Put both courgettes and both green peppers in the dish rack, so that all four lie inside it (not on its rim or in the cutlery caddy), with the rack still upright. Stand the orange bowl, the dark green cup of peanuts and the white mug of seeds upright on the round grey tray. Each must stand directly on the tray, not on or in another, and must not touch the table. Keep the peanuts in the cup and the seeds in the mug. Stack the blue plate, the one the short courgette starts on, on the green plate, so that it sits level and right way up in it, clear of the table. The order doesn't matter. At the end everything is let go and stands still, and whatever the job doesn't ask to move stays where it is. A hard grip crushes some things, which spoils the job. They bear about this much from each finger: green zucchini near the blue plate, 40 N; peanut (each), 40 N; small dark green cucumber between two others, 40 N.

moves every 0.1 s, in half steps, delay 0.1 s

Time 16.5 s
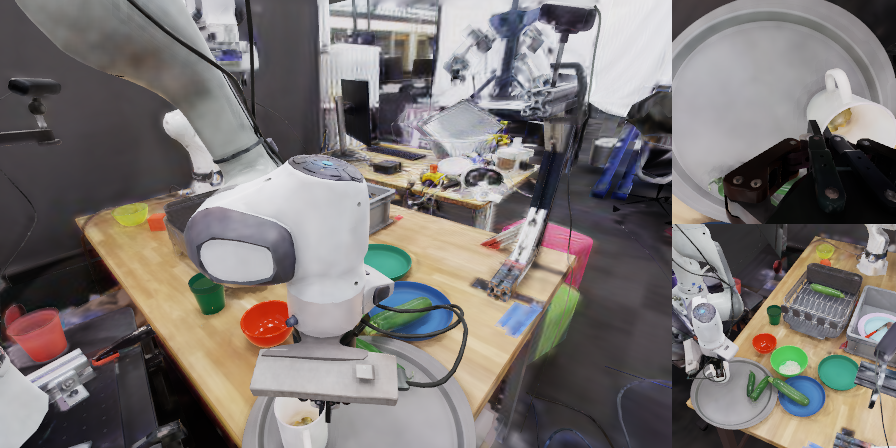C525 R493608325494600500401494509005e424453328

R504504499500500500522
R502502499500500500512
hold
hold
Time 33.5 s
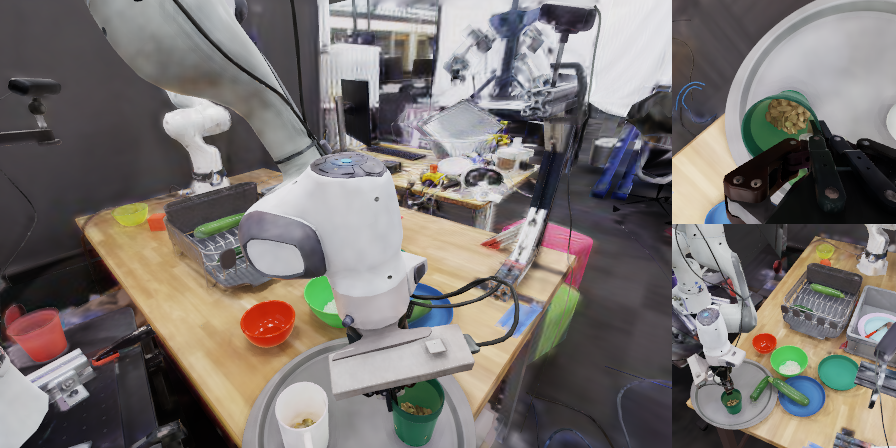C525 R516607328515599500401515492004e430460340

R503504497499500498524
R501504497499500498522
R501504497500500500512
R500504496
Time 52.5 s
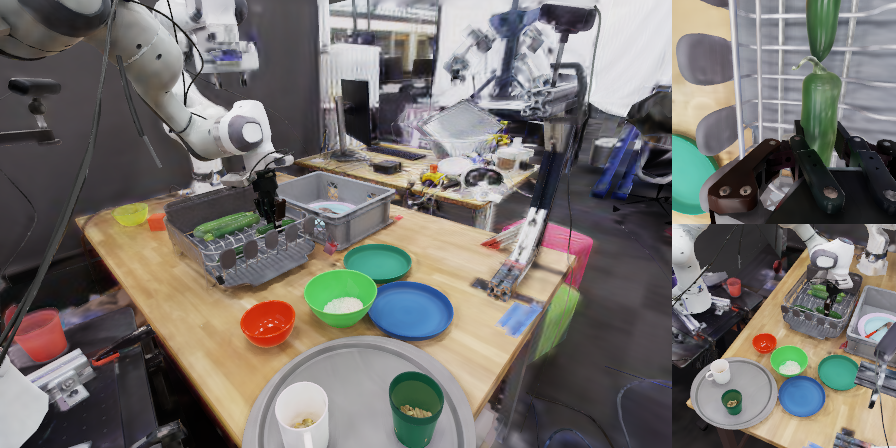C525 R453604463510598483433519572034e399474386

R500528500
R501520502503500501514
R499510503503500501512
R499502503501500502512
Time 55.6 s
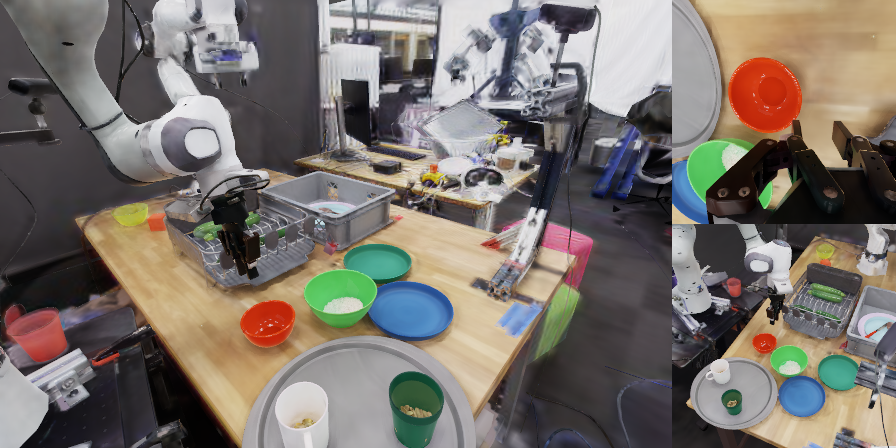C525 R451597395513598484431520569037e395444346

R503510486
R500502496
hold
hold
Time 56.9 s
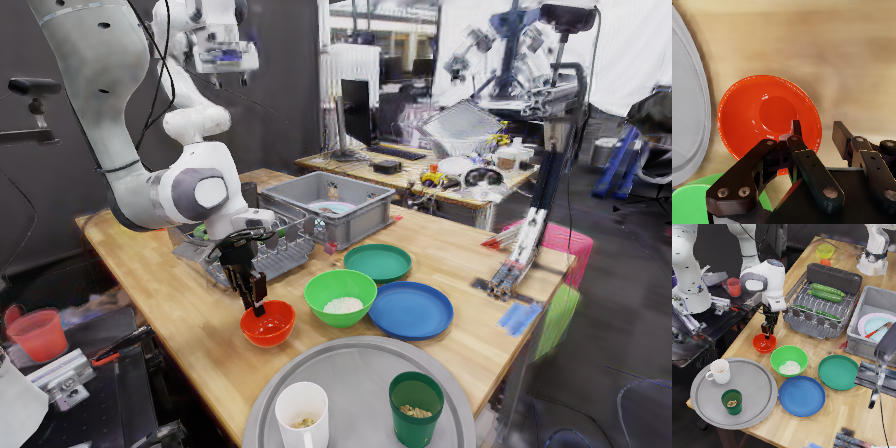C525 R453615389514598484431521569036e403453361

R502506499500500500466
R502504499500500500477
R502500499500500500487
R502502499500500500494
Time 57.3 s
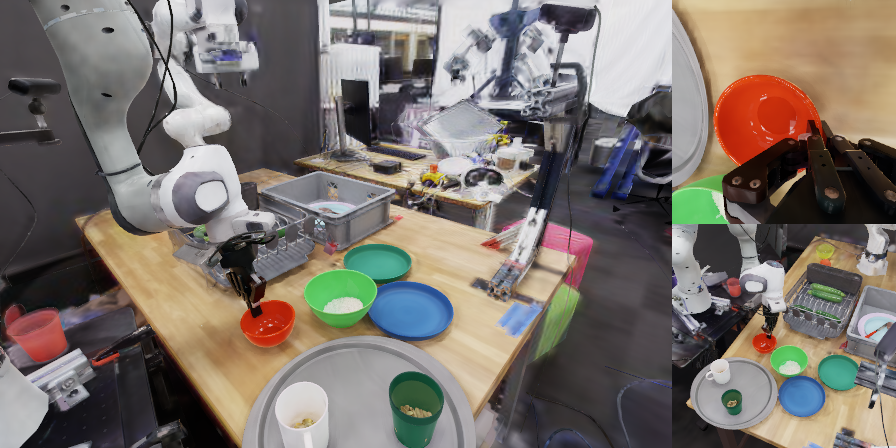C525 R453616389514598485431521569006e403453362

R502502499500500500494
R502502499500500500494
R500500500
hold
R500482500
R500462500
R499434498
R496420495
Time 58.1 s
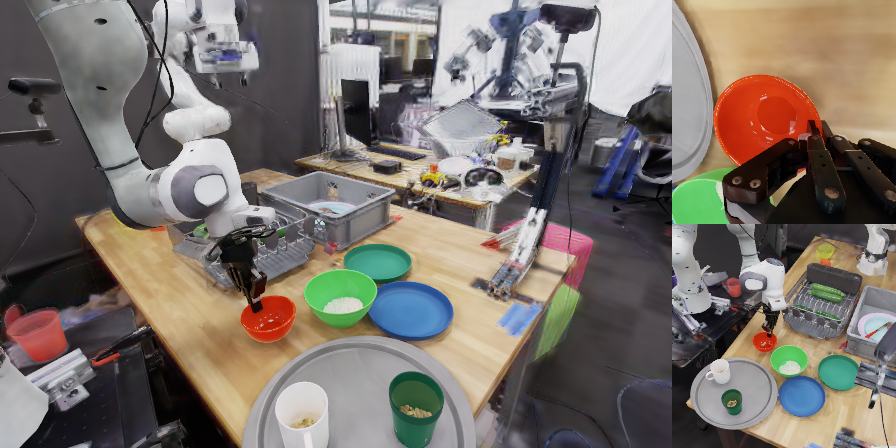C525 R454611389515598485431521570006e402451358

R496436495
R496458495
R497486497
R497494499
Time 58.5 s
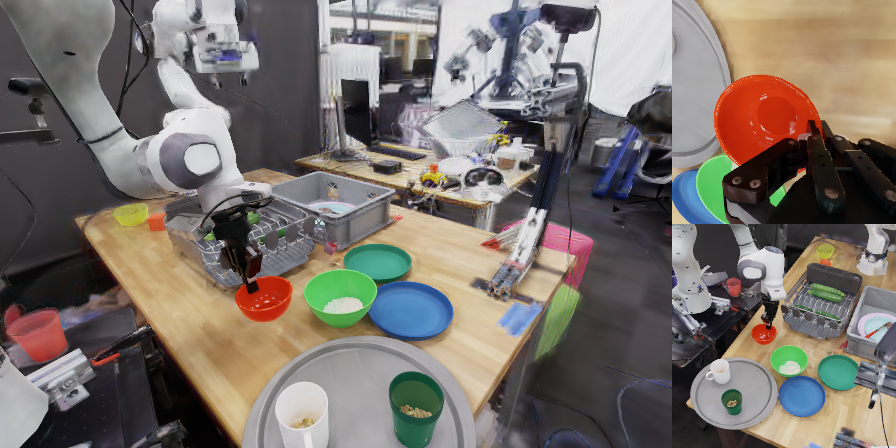C525 R454600389514598485431521569006e397445347

hold
hold
R518492487
R537488475
R571482456
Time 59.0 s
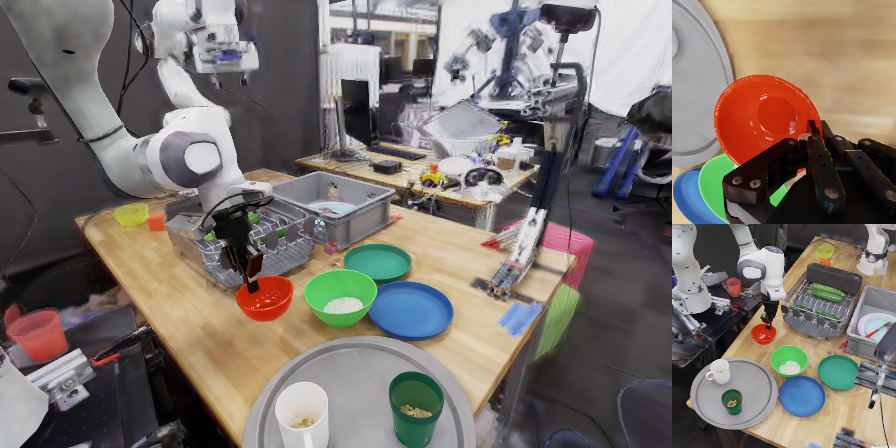C525 R456599388515598485431521569006e398445346

R586480446
R600482438
R602488437
R602502437498500501494
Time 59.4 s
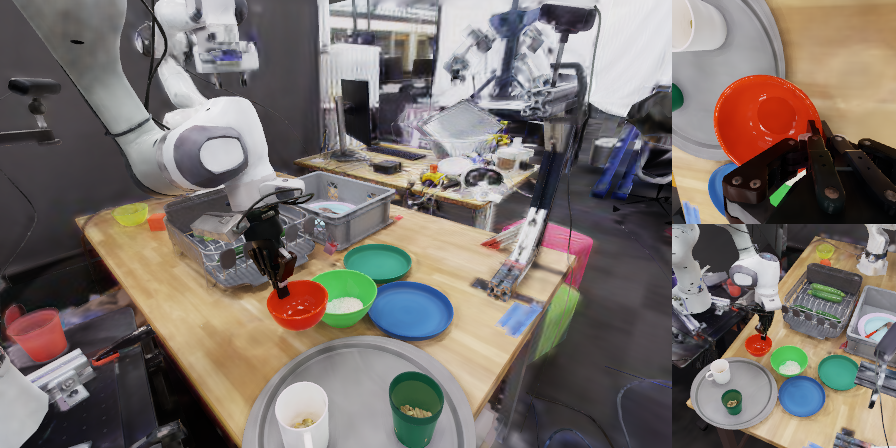C525 R474595376515598485431521570006e402445343

R601512440
R578548457
R556578472
R521582494
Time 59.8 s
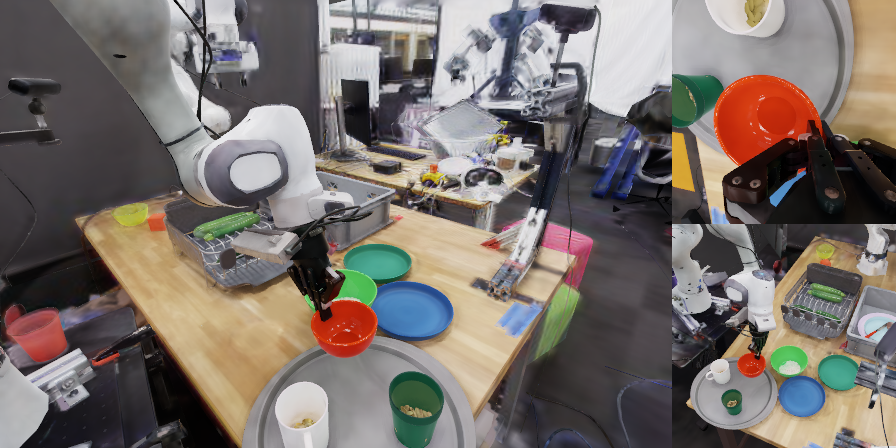C525 R493601363514598484431522569006e412450347

R510558503
R500530506
R501526502
R503522501
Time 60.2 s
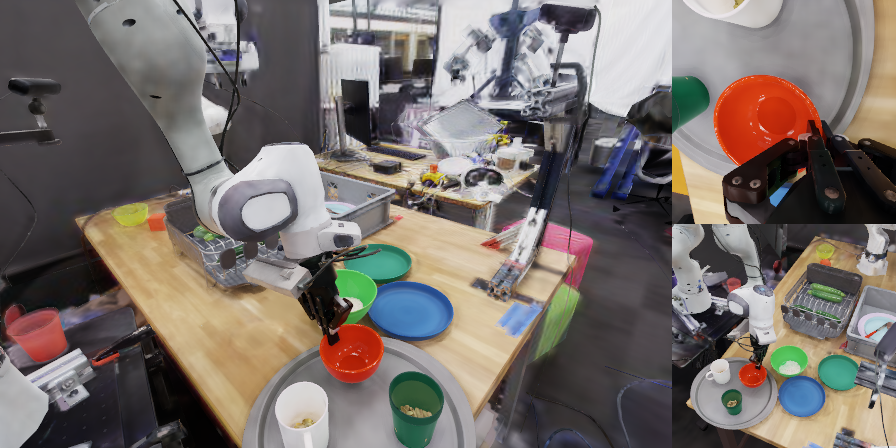C525 R495612363514598484431521569006e420458354

R501514502
R500504504500500500522
R501502502500500500522
R501502502500500500521
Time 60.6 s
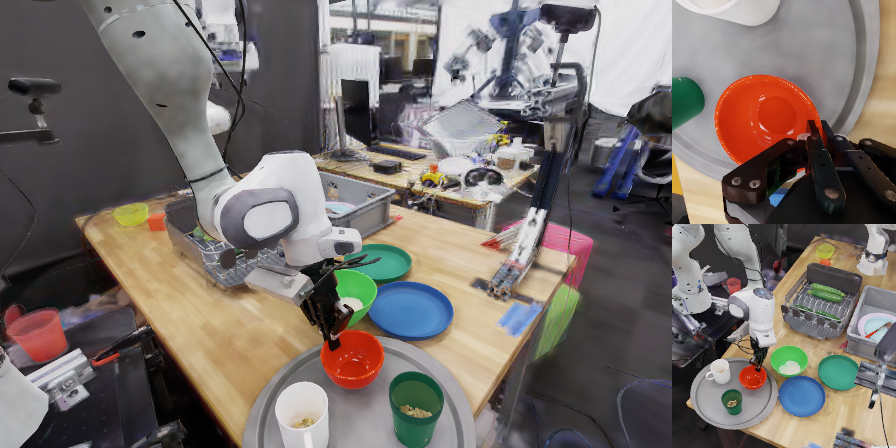C525 R495614363515598484431522569012e421459355

R501502502500500500511
hold
hold
hold
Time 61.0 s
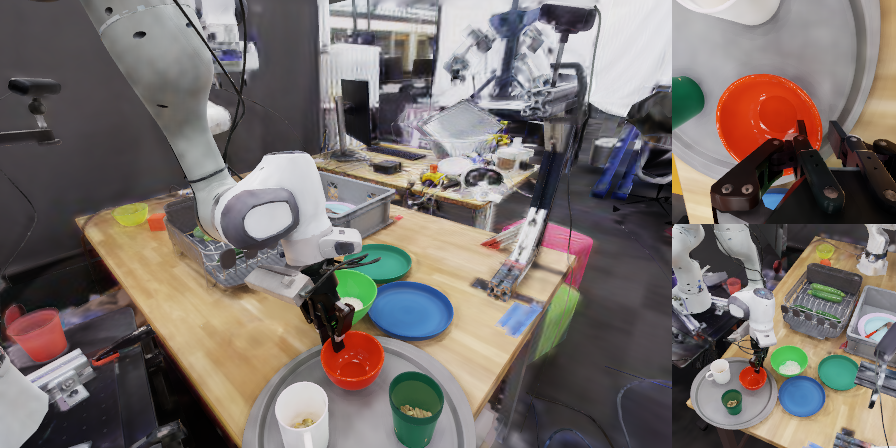C525 R495615363515598484431522569029e421459354

R498476505
R497450508501502502500
R537434512511510511500
R577440511518516519500
R622472507526518524500
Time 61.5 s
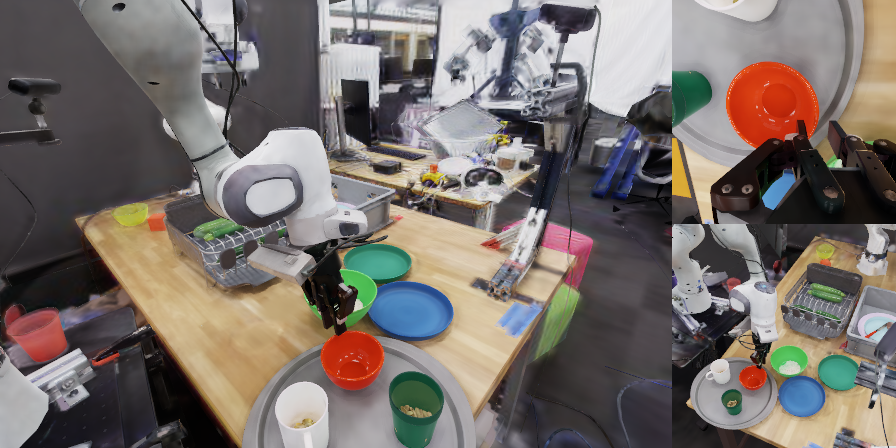C525 R499605365510599488434516574029e420456350

R626498511530520527500
R628512522533522524500
R632502516532522522500
R623494513531520520500
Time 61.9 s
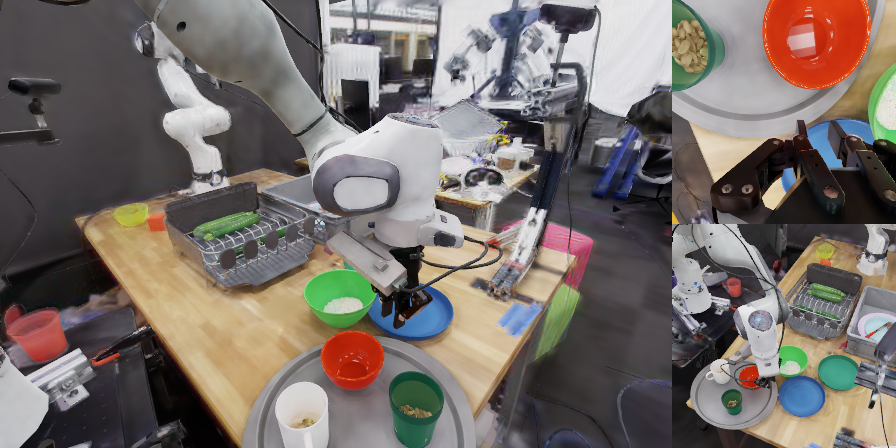C525 R526604367494599509447489584029e437467341

R615496514531518518500
R585500510522512513500
R557500508514508508500
R523496508506504504500
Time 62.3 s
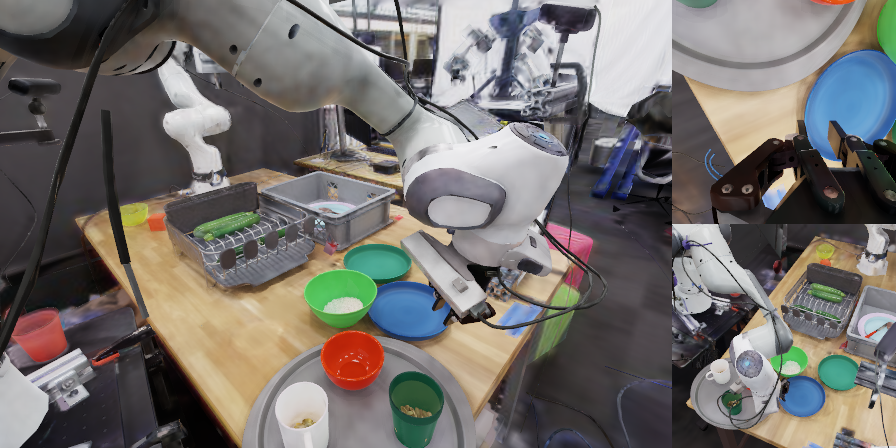C525 R546604368485595529460468586029e450484335

R508494503
R499498496
hold
hold
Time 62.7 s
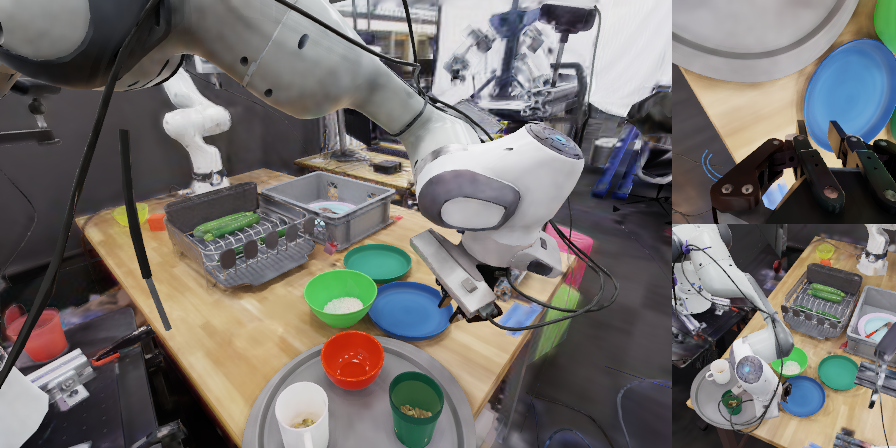C525 R548603369484594531461466585029e452487334

hold
R495516504
R492534512
R491562521
R492574523
R495558519
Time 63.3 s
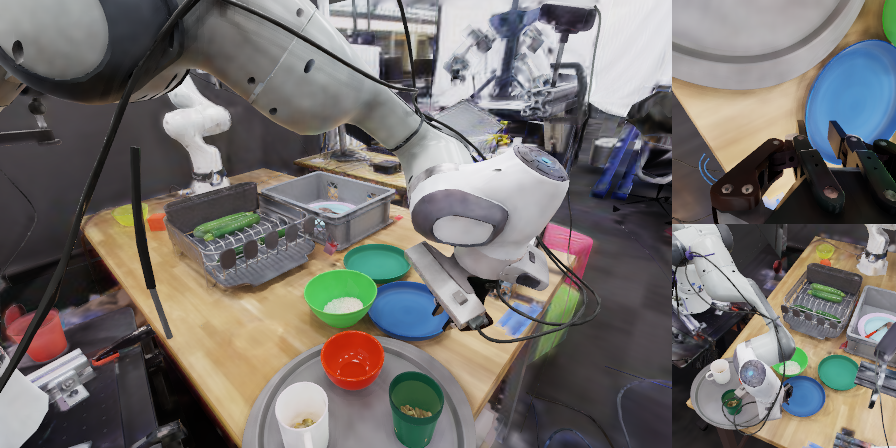C525 R546612372484594531461465585029e453490335

R499538513
R501520508
R498520507
R500516506499500498472
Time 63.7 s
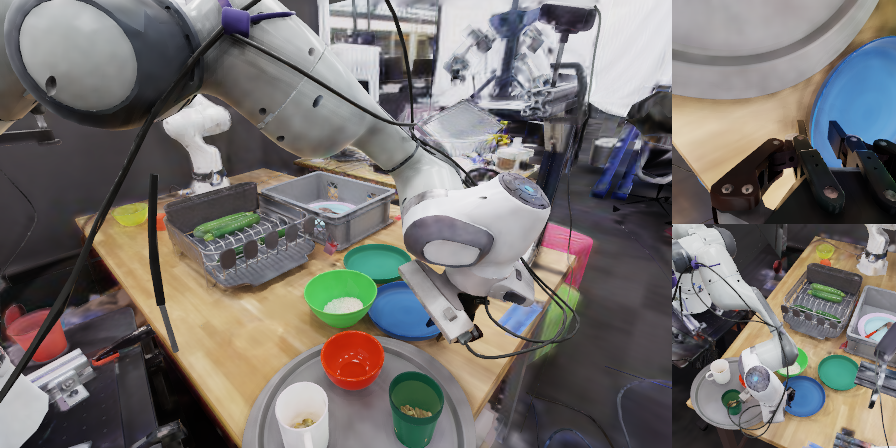C525 R545620375484594531461465585029e455495337

R502510506499500498472
R503502501499500498475
R502502499500500500486
hold
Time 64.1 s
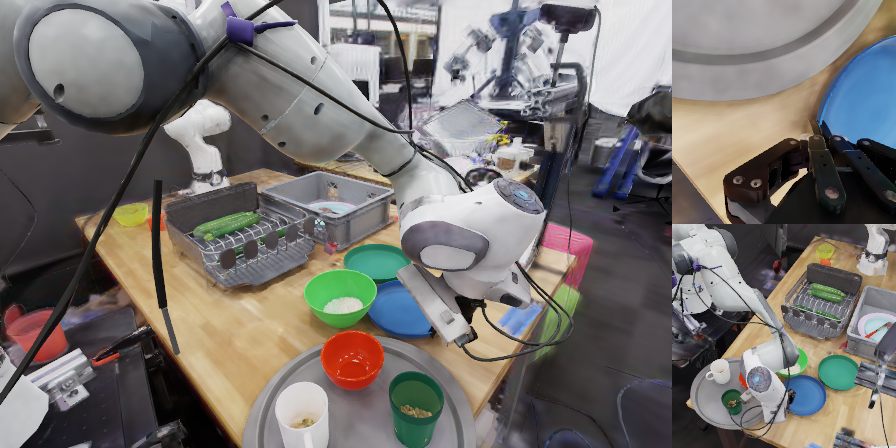C525 R545622375484594530461466585004e455496337

hold
hold
hold
R516484492
R531466486
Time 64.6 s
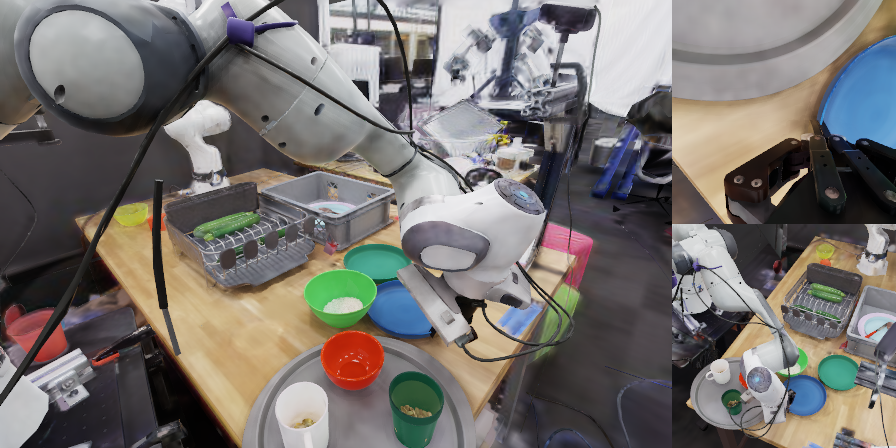C525 R545621375484594530461466585003e455497337

R544446481
R546442480
R541438484
R532432488
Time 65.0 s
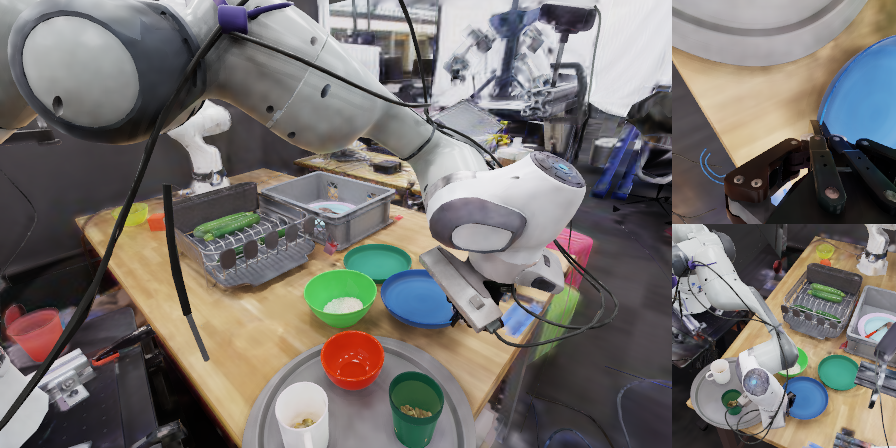C525 R554611372485594531461466585003e456498335

R517438494
R503450497
R497478499
R496494500
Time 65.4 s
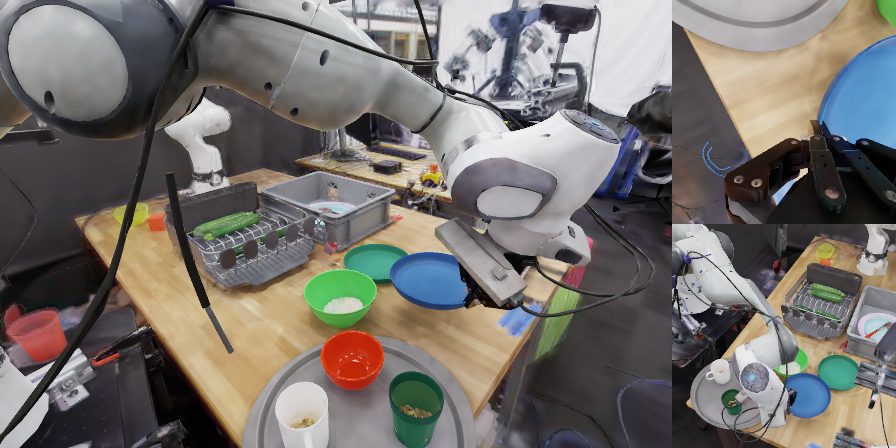C525 R557599371484594531461465585003e456496334

R497502499
hold
hold
hold
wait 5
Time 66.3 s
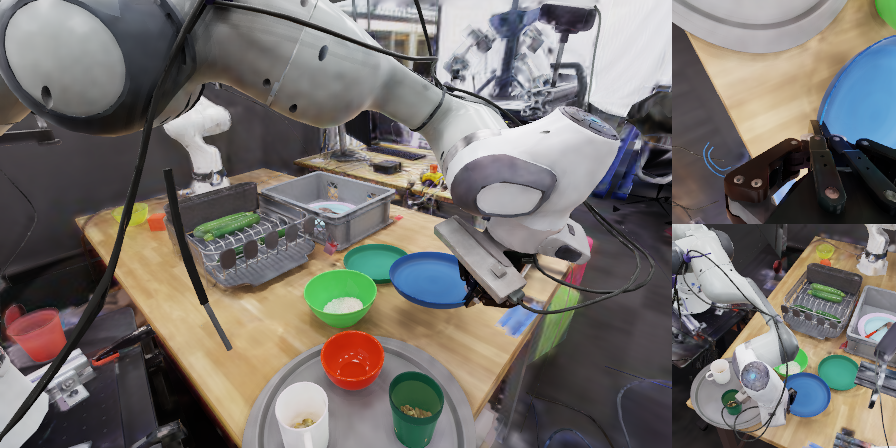C525 R557599370484594530461466585003e455495334

R488500524
R477500547
R460498590
R450498609
R443498620
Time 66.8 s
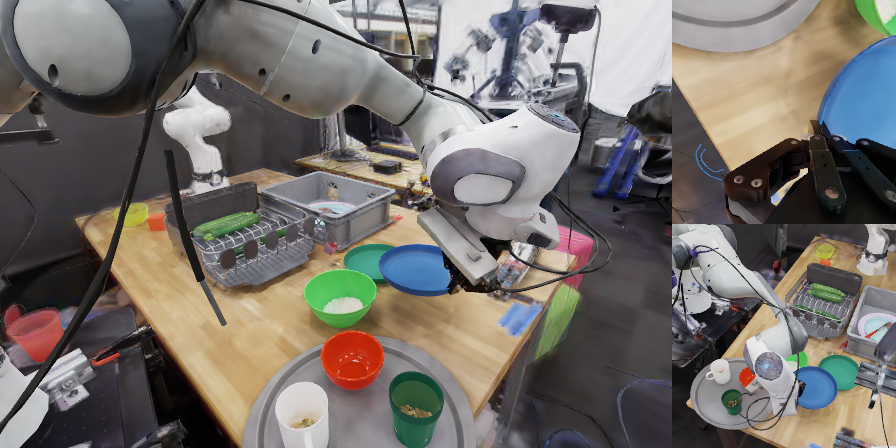C525 R551599383484594530461466585003e453492339

R445498620
R447496619
R447496619
R453522601499500498498
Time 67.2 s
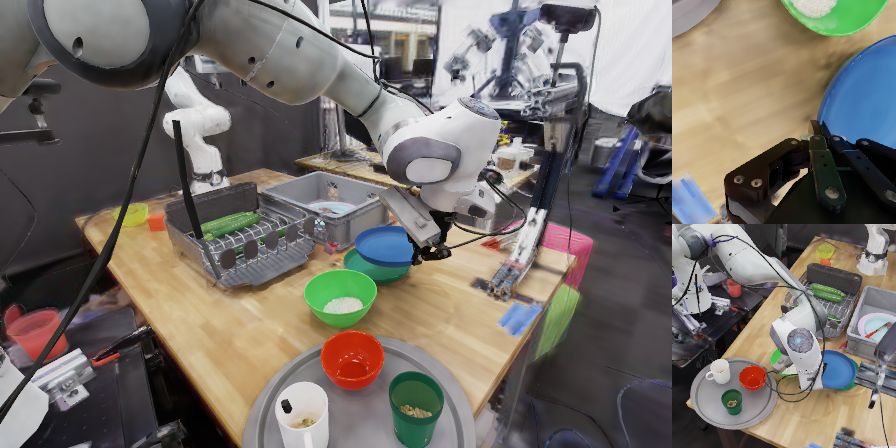C525 R539598409484594530461466585003e448488349

R461550583
R483564541
R499554513
R507520497
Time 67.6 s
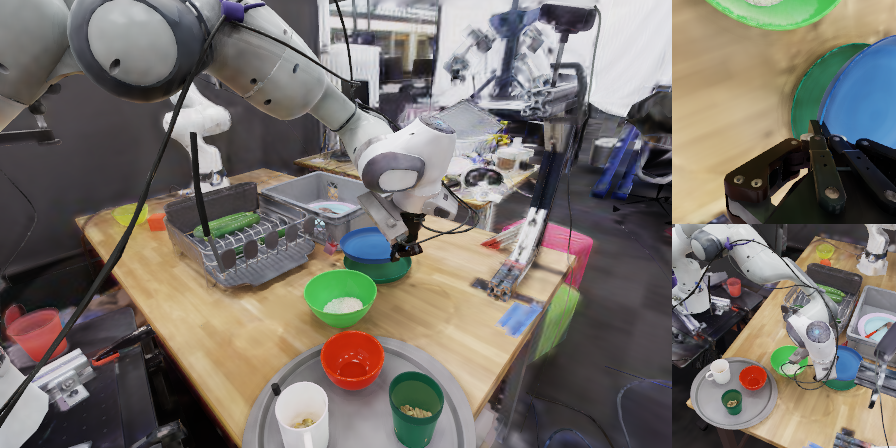C525 R532608423485595529460467586003e446491356

hold
R500496506
hold
hold
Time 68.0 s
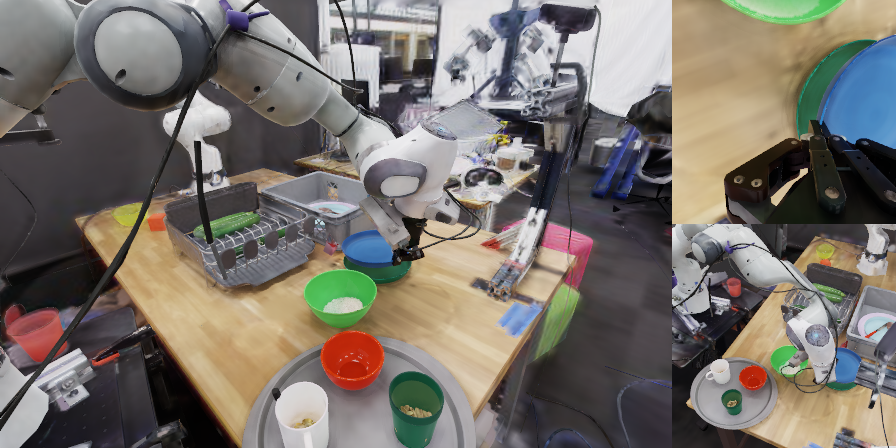C525 R533609423485594529460467586003e447493355

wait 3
R503516501504500500498
R505532502507500502498
R507538502
R505532502
R500514506
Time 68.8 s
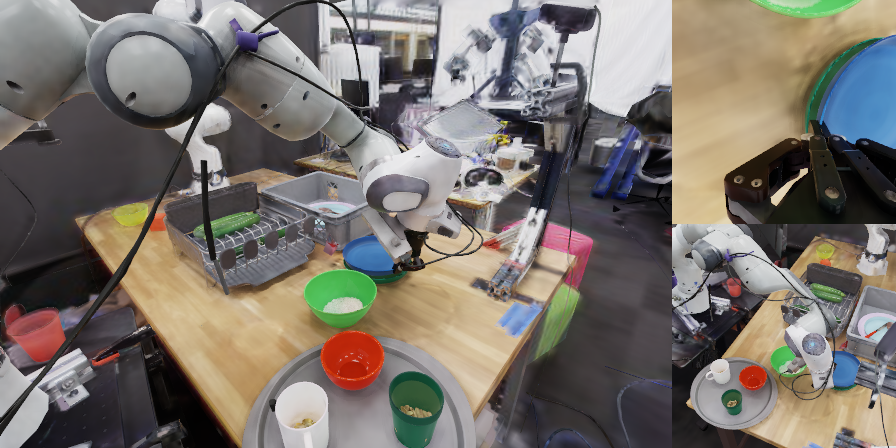C525 R533615423484593532461464585003e449497355

R501508504
R503504501499500498514
R502504499499500498512
R500502500500500500509
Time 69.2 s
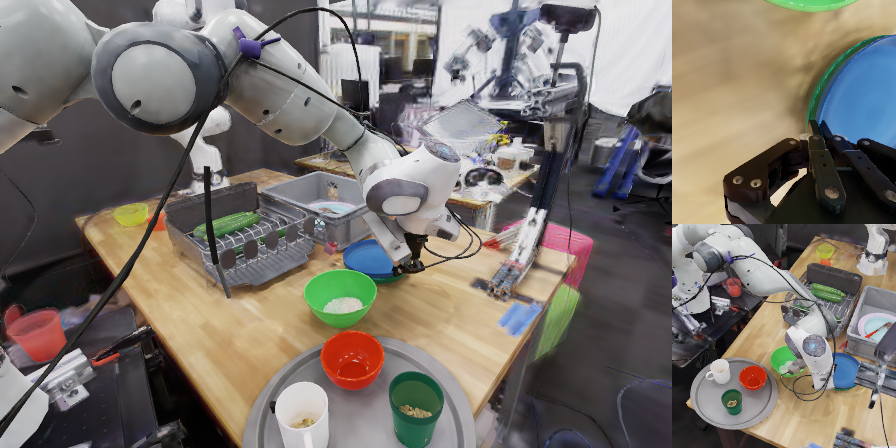C525 R533617423484593532461464585010e450499355

hold
hold
hold
hold
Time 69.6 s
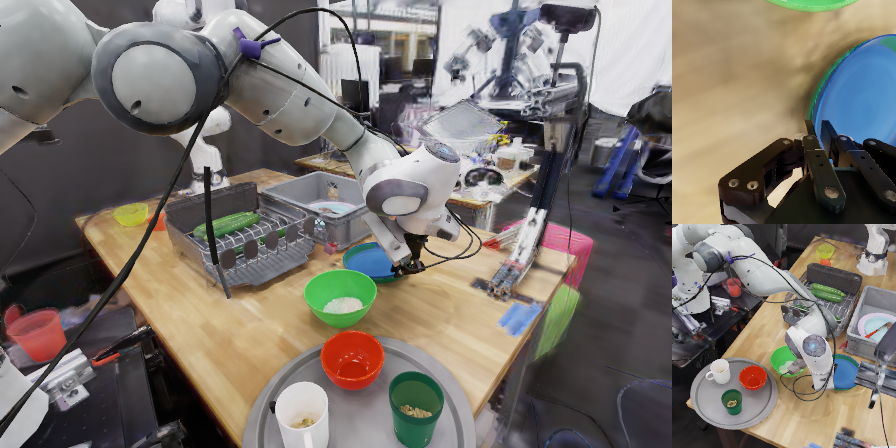C525 R533617423484593532461464585014e449498355

R503480492
R507456484
R512416470
R513394461
R513384456
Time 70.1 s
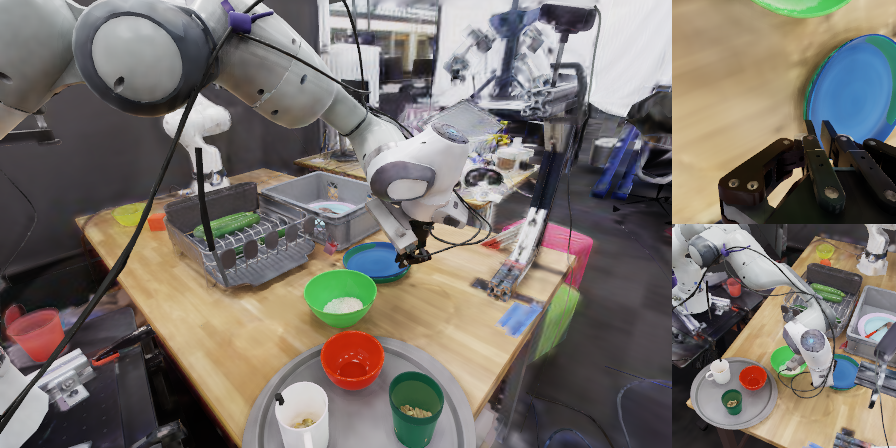C525 R536605420485593533461464585014e448492353

R511386455
R500412483479500491540
R489438511461500483540
R478476538461500483540
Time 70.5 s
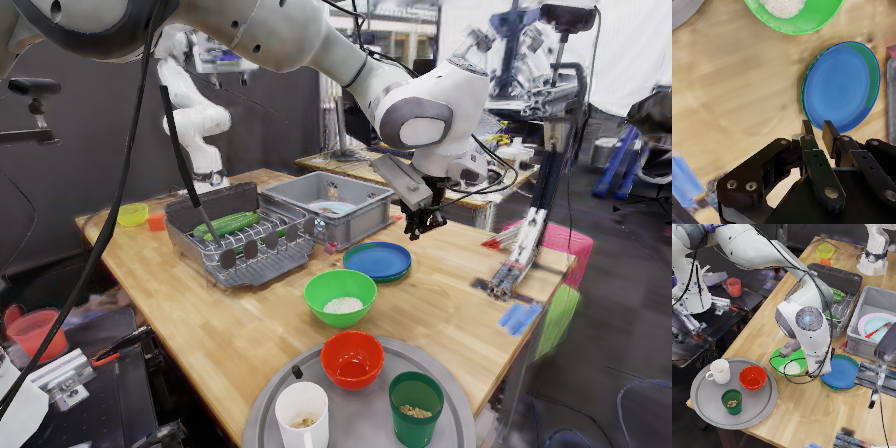C525 R538583413488596525459472587022e444480350

R485498529474502488540
R507508491490502495540
R509502490497500499540
R502498499500500500533
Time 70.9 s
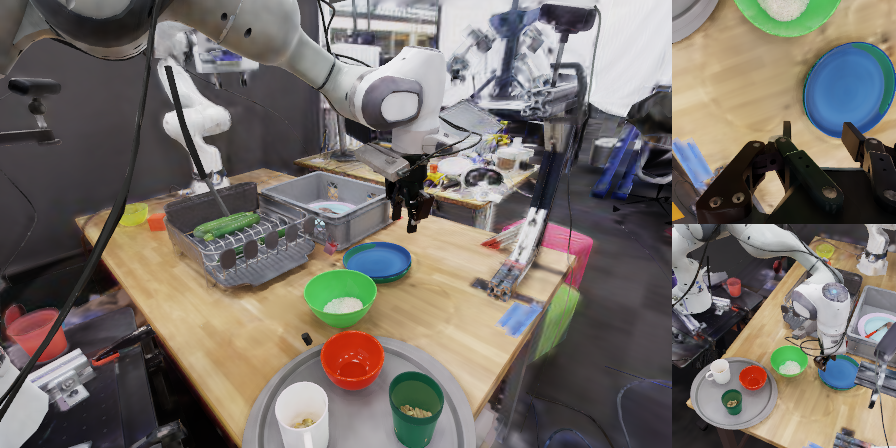C525 R536582418495599510458489590060e439479357

R498500501500500500523
R498500501500500500514
hold
hold
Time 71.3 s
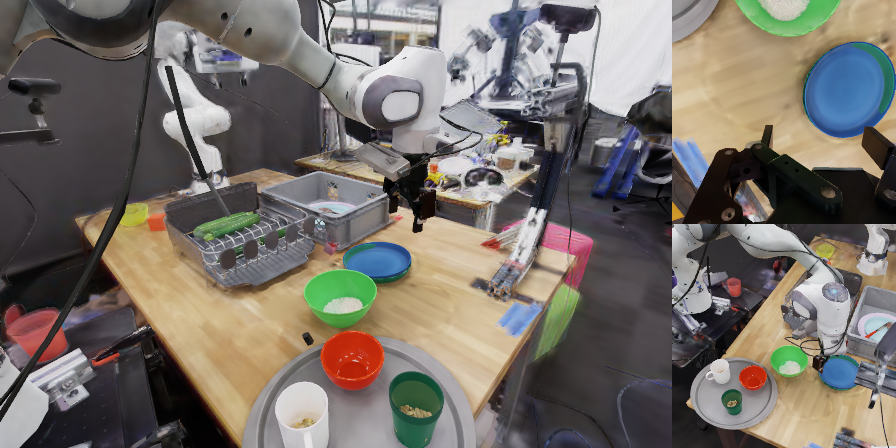C525 R536582418495599510458489590088e439479357

hold
hold
hold
hold
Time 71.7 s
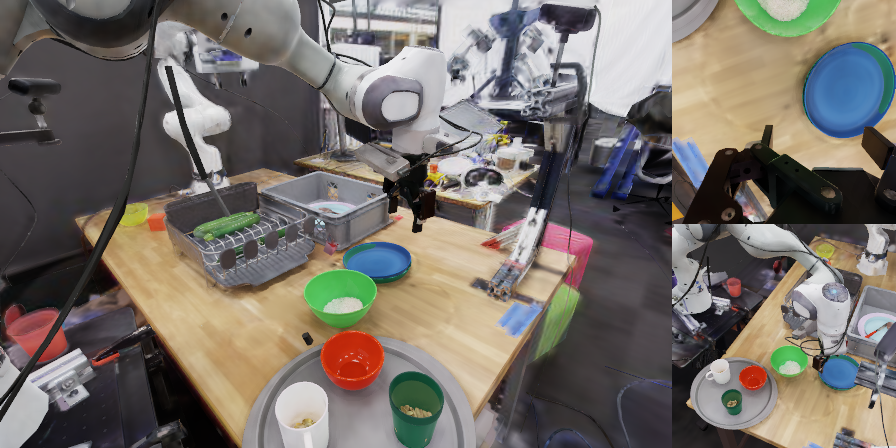C525 R536582418494599510458489590088e439479357

hold
hold
hold
hold
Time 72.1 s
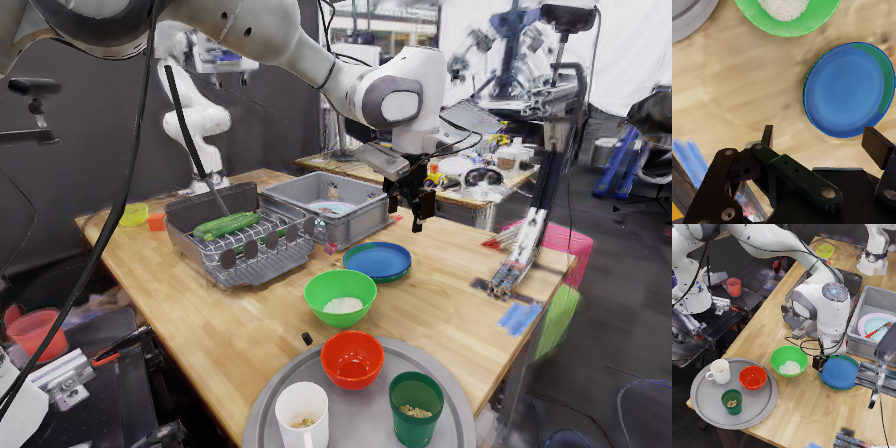C525 R536582418495599510458489590088e439479357

hold
hold
hold
hold
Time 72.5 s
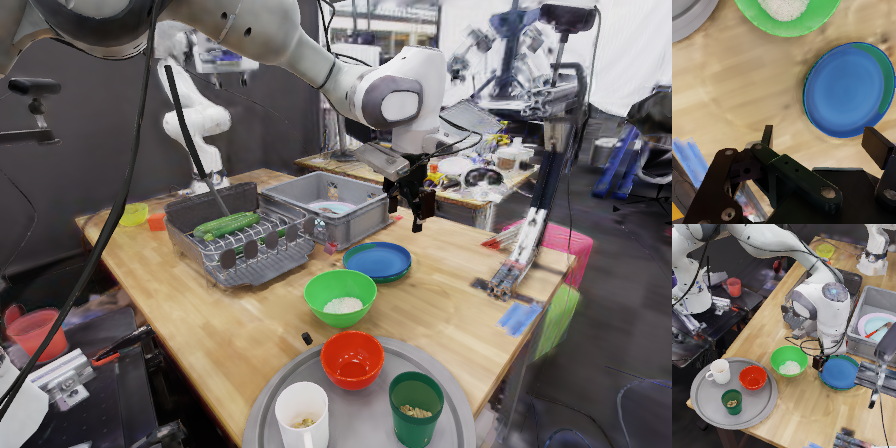C525 R536582418495599510458489590088e439479357

done
